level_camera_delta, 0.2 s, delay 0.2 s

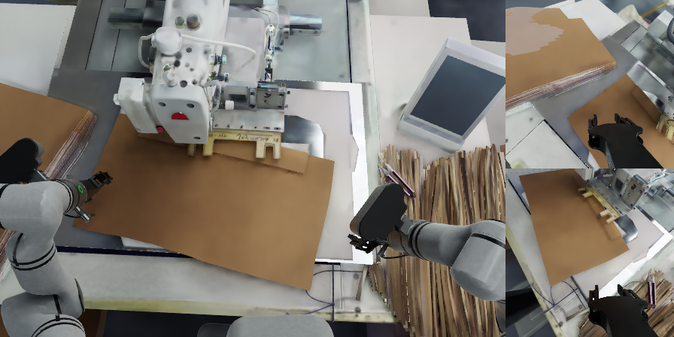R 222 783 176, -20 93 30, 61 -12 79, 49. L -329 780 258, -9 92 37, 73 -19 65, 49. Camera 881, 0 93 36, 100 0 0

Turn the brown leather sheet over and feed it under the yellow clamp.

R457512467491484490496 L482514480487479492495
